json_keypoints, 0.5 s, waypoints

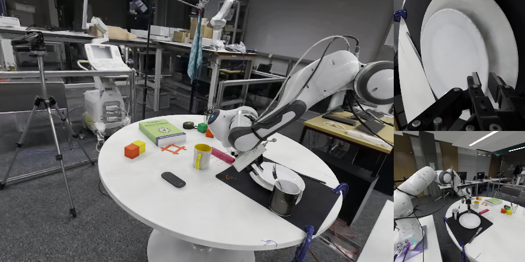R 580 43 53, -36 -61 -70, 35 61 -71, 18. Camera 172 851 560, 66 -65 -38, -66 -74 11
{"arm": {"points": [622.8, 117.1, 137.8, 573.4, 31.9, 66.8, 586.4, 54.8, 40.1]}}

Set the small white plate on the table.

{"arm": {"points": [623.1, 116.1, 121.6, 573.9, 30.8, 50.5, 587.2, 54.0, 23.5]}}
